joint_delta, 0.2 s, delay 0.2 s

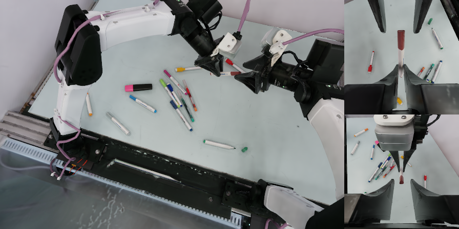R joints 4 72 51 -15 -60 -41, 308 -151 229, 35 89 -29, 94 -31 16, 41. L joints -39 123 107 -43 48 58, 333 -95 165, -19 -81 -56, -94 31 -12, 11. Camera -80 -67 712, 38 12 -92, 30 -96 0

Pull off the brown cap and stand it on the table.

R509500486535508518501 L501493500519525502489
